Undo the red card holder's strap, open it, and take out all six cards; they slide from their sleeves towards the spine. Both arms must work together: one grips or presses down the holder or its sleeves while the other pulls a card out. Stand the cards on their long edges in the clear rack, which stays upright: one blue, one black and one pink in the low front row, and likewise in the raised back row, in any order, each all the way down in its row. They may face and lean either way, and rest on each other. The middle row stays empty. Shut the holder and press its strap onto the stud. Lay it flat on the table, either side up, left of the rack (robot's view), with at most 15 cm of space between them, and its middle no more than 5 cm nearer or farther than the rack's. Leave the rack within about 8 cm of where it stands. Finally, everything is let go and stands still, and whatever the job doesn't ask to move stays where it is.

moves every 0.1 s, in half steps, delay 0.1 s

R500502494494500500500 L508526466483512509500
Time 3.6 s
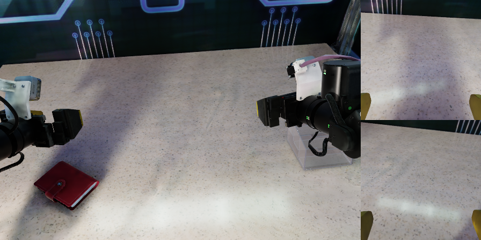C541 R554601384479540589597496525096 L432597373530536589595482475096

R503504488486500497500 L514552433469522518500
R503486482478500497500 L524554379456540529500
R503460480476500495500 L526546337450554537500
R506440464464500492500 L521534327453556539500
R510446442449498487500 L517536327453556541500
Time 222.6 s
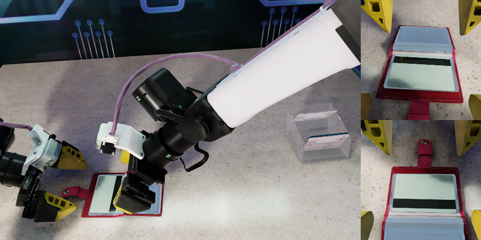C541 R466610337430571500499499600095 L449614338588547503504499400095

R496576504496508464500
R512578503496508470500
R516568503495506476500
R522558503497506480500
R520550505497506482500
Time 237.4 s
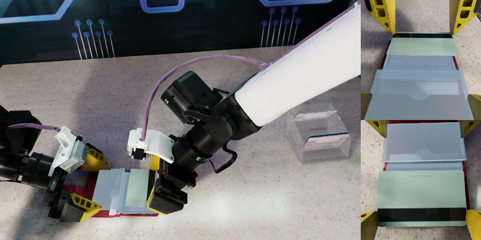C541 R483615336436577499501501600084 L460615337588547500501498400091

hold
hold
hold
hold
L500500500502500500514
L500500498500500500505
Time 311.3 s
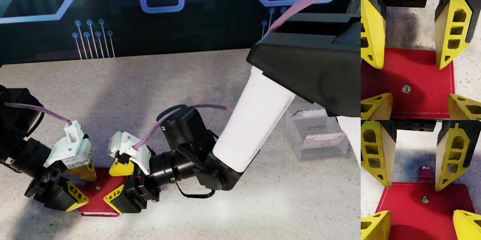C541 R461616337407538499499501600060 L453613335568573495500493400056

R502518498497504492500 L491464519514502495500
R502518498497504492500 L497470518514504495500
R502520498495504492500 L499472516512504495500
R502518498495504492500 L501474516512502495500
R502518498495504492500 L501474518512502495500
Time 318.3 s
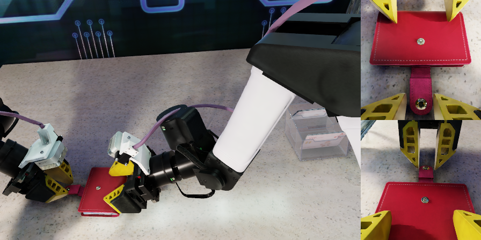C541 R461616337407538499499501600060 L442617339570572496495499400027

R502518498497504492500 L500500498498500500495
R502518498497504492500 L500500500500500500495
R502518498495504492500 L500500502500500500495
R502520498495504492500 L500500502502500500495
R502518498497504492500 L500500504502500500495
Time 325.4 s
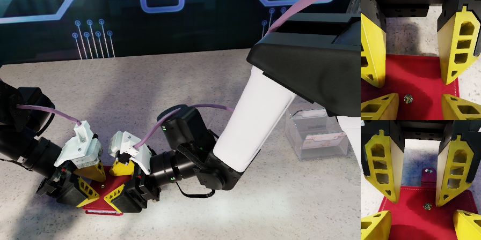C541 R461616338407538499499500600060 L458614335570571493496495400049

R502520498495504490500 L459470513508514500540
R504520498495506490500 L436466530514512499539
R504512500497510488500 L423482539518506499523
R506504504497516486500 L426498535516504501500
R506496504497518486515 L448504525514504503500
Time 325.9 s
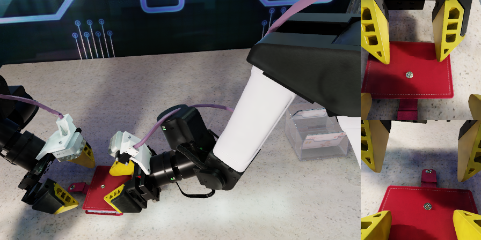C541 R461616338408539500500501600060 L449612337571570491493494400094

R506490504499518488515 L466502524514504505500
R505492510499516490509 L477496523514504505500
R505496516499514490500 L481494523514504505500
R507504514497514490500 L481494523512502505500
R509514515497514488500 L480494525512502505500
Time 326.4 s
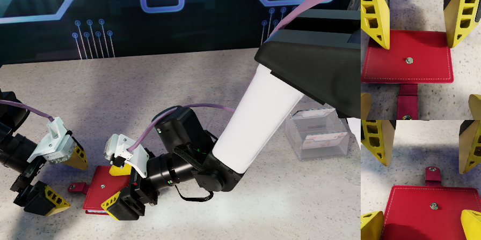C541 R461616336410543502502500600075 L448613337571569490492494400094

R513524513495514486500 L480494525512502507500
R517534509493514482500 L483494521512502505500
R522544507491514479500 L489498509506502504500
R526554508489514477500 L494500502
R526556506489514477500
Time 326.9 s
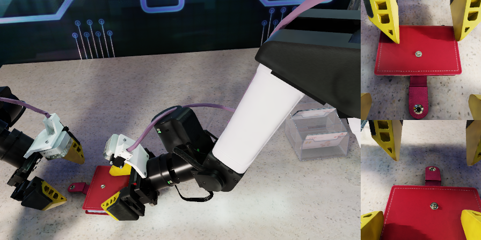C541 R461616336410543502503500600075 L445612340570571493491498400094

R528558506490514475500
R528558506490514475500
R528558506490514475500
R528558506490514475500
R528558506490514475500
R528558506490514475500
R528558506490514475500
R528558506490514475500
R528558506490514475500
R528558506490514475500
R528558506490514475500
R528558506490514475500
R528558506490514475500
R528558506490514475500
R500500500500500500500
hold
hold
hold
R502502504
R504500506498504496500
R501498512500508496500
R501496520500512494500
R503500522500514494500
R502504526500514494500
R505514522499514490500
R509522521497514488500
R513530519495516486500
R517538517495516484500
R517542517493516482500
R519544515493516482500
R519544515493516482500
R519544515493516482500
R519544515493516482500
R517544515493516482500
R519542515493516482500
R519542515493516482500
R517544515493516482500
R519544515493516482500
R519544515493516482500
R519542517493516482500
R519542515493516482500
R519542517493516482500
R519544515493516482500
R519544515493516482500
R519542515493516482500
R500500500500500500500
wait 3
R502500502
R502496500
R502490502498502498500
R502486506500504498500
R501486512500508496500
R501486520500510496500
R499486524500512496500
R496486528500514496500
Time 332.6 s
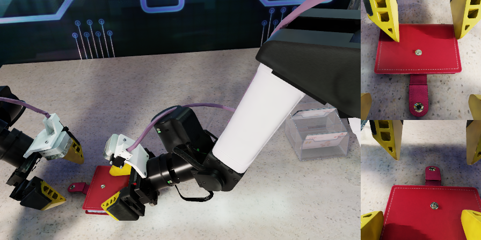C541 R461616336410543502503501600075 L445612340569572493491499400094

R496488528502514496500
R496490528502514498500
R498500526500514496500
R500508526500514494500
R505516524498514492500
R507526522497516490500
R509528523497516488500
R511530521497516488500
R511530521497516488500
R509530521497516488500
R509530521497514488500
R511530521497516488500
R509530521497516488500
R509530521497516488500
R509530521497514488500
R511530521497514488500
R509530521497516488500
R511530521497516488500
R511530521497516488500
R511530521497514488500
R509530521497514488500
R509530521497516488500
R509530521497516488500
R511530521497514488500 L496506504
R511530521497514488500 L494512508504500500500
R511530521497516488500 L492522507
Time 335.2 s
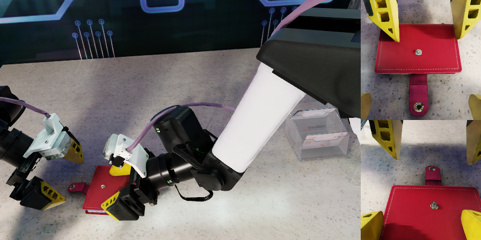C541 R461616336410543502503501600075 L445612340569572493492499400094

R509530521497514488500 L492532507
R511530521497516488500 L496536504502500500460
R509530521497516488500 L498536500500500500460
R509530521497514488500 L500532496500502500460
R511530521497514488500 L500530492498502500476
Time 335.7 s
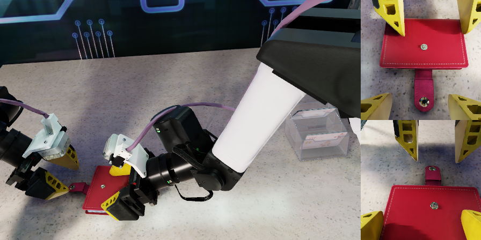C541 R461616336410543502503501600075 L444613342569572496493501400046

R511530521497516488500 L501530490496502500486
R509530521497516488500 L501528490
R511530521497516488500 L501528490
R511530521497514488500 L501528490
R511530521497514488500 L501524490
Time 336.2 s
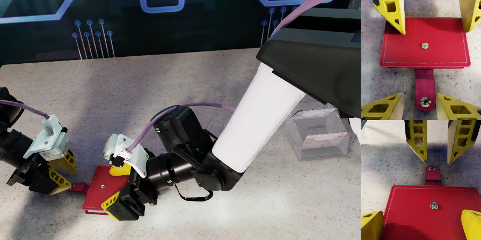C541 R461616336410543502503501600075 L444615341569572494493499400032

R511530521497516488500 L500514494
R511530521497516488500 L500506500
R511530521497514488500
R509530521497514488500
R511530521497514488500
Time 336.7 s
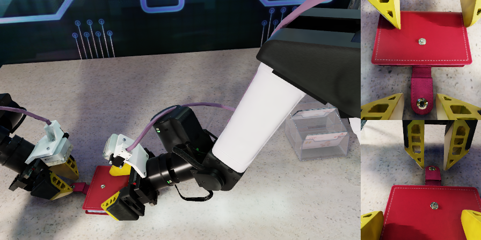C541 R461616336410543502503501600075 L444617341569572494493499400032

R509530521497516488500
R509530521497516488500 L500500498500500500495
R511530521497514488500 L500500498500500500495
R511530521497514488500 L500500498500500500495
R511530521497514488500 L500498500500500500495
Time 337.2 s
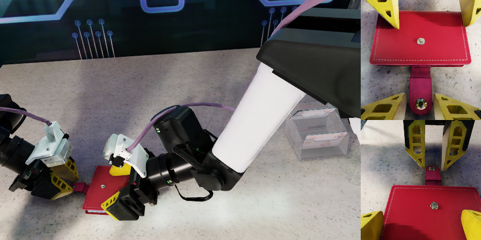C541 R461616336410543502503501600075 L444617340570572494492499400027

R509530521497514488500 L500498500500500500495
R511530521497516488500 L500498502500500500495
R509530521497514488500 L500498502500500500495
R511530521497514488500 L500498502500500500495
R511530521497514488500 L500498504502500500495
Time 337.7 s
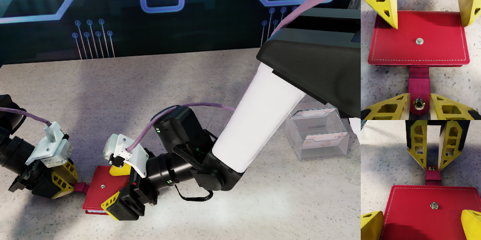C541 R461616336410543502503501600075 L444617340569572493492498400021

R511530521497516488500 L500498504502500500495
R509530521497514488500 L500498502502500500495
R511530521497514488500 L500498504502500500509
R511530521497514488500
R511530521497514488500
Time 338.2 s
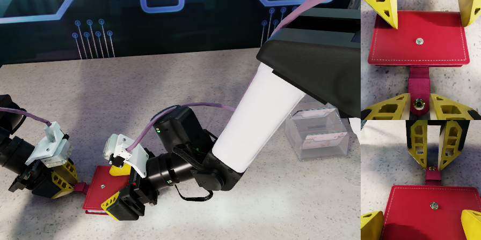C541 R461616336410543502503501600075 L444617340569572493492498400020

R509530521497514488500
R511530521497514488500
R511530521497516488500
R511530521497514488500
R511530521497514488500
R509530521497514488500
R509530521497514488500
R511530521497516488500
R511530521497514488500
R511530521497514488500
R511530519497516488500 L500494500500500500500
R511528519497516488500 L500488498498500500500
R511528513497516488500 L504478498
R511530509497518488500 L508466498496498500500
R514530505497516488500 L518456499
R514530501497516488500 L526448500498496500500
R514526501497514488500 L536444500
R514526501497512488500 L548442499498496494500
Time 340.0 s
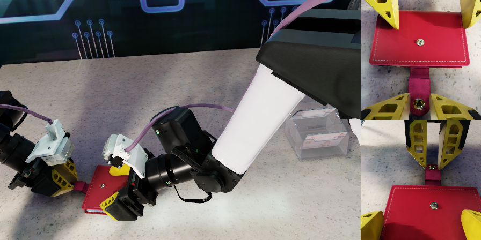C541 R461616336410543504505500600075 L444616341567574494492499400021

R514526499497510488500 L554446495499496488500
R512526499497510488500 L562450494497498486500
R512526499497508490500 L561456492497500482500
R512526499497508490500 L559460492497500480500
R512526499497508490500 L553466491497502478500
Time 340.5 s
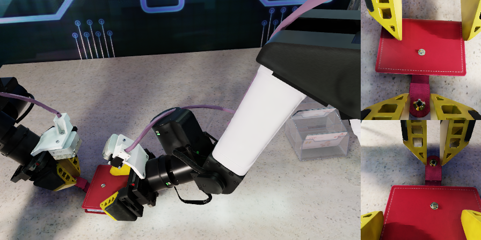C541 R461616336410543506507500600075 L446612341562579496494500400021

R512526499497508488500 L549470491497502478500
R512526499497508488500 L547472493497502478500
R512526499497508488500 L545472493497502478500
R512526499497508488500 L543474493497502480500
R512526499497508488500 L541474492497502480500
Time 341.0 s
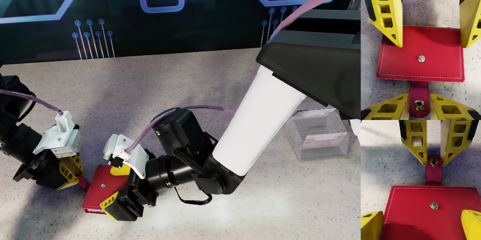C541 R461616336410543506507500600075 L448611341563577496494499400021

R512526499497508488500 L539476492497502482500
R512526499497508488500 L534478494499502484500
R512526499497508490500 L530480494499502486500
R512526499497508490500 L524482493499500486500
R512526499497508488500 L516486495499500488500
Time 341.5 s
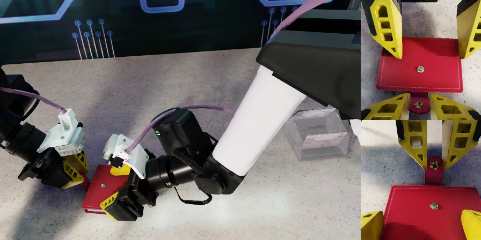C541 R461616336410543506507500600075 L451610340566575494492499400021

R512526499497506488500 L510488497499498490500
R512526499497506488500 L506490496498498492500
R512528497495506488500 L502492498
R512528497495506488500 L500494498
R512530497495506488500 L498496498
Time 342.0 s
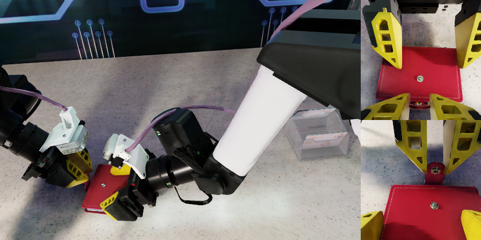C541 R461615336410543506507500600075 L453609340570572494492500400021

R514530497495506488500 L496498498
R514532497495506488500 L494500498
R514532497495506488500 L494500498
R512530497495506488500 L494500498
R512530497495506488500 L494500498
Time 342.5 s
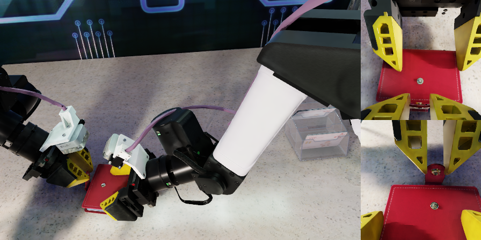C541 R461615336410543506507500600075 L454608340570571494492500400021

R512530497495506488500 L496500498
R512530497495506488500 L496502498
R512530497495506488500 L496502498
R514532497495506488500 L500502500
R514532497495506488500 L504504500
R514530497495506488500 L514506501500502504500
R512530497495506488500 L522508503500504504500
R512530497495506488500 L528514506
R512530497495506488500 L534520506
R512530497495506488500 L534526506504504500500
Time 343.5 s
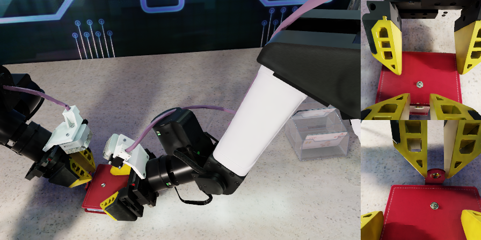C541 R461615336410543506507500600075 L455609340569572493492499400021

R514530497495506488500 L534534504
R512530497495506488500 L530534504502504498500
R512530497495506488500 L524536501
R512530497495506488500 L520534501
R514530497495506488500 L516532501
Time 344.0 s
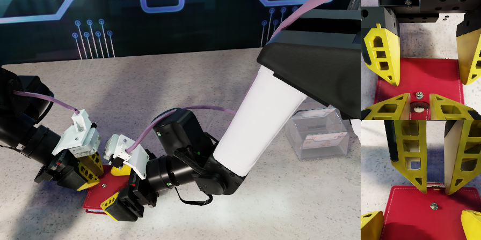C541 R462616336410543506507500600076 L458610339570571494491500400021

R514530497495506488500 L512530501
R512530497495506488500 L512528501
R512530497495506488500 L510528501
R512530497495506488500 L510528501498504504500
R514530497495506488500 L508526500
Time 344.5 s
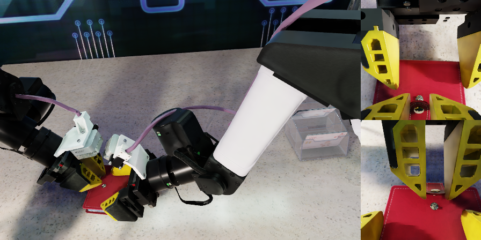C541 R462616336410543506507500600076 L459611339570571494491501400021

R514530497495506488500 L504522502
R512530497495506488500 L498514502
R512530497495506488500 L494510504
R512530497495506488500 L494510504
R512530497495506488500 L494510504
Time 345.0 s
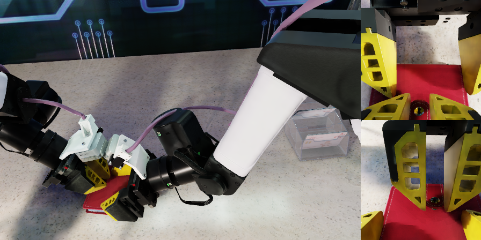C541 R462616336410543506507501600076 L461613339571570492489500401020

R512530497495506488500 L492510503500500506500
R512530497495506488500 L488514503501500510500
R512530497495506488500 L486514505501500510500
R512530497495506488500 L486514505501500510500
R512530497495506488500 L486514505501500510500
R512530497495506488500 L486514505501500510500
R512530497495506488500 L486514505501500510518
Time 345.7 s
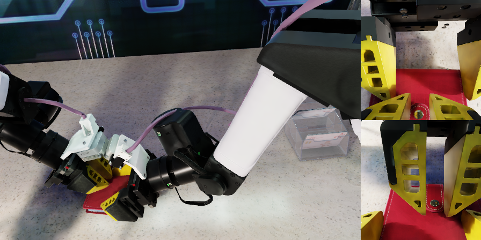C541 R462616336410543507507501600076 L462612339573568491489499401020

R512530497495506488500 L486514505501500510518
R512530497497506488500 L486514505501498510510
R512530497495506488500 L486514505501500510500
R512530497495506488500 L486514505501500510500
R512530497495506488500 L486514505501500510500
R512530497495506488500 L486512503501500510500
R512530497495506488500 L486512503501500510500
R512530497495506488500 L486508501502500506500
R512530497495506488500 L484502501502502502500
R512530497495506488500 L478496501500502494500
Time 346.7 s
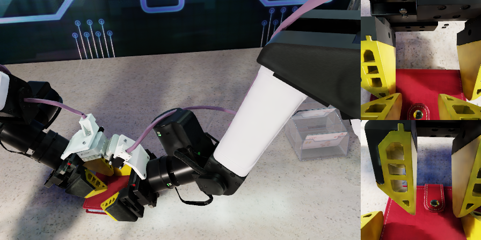C541 R462616336410543507507501600076 L462612339573568491489499401036

R512530497495506488500 L476490503499502486500
R512530497495506488500 L476486505497500484500
R512530497495506488500 L484476507499498480500
R512530497495506488500 L492474505499498484463
R512530497495506488500 L498476502499498486463
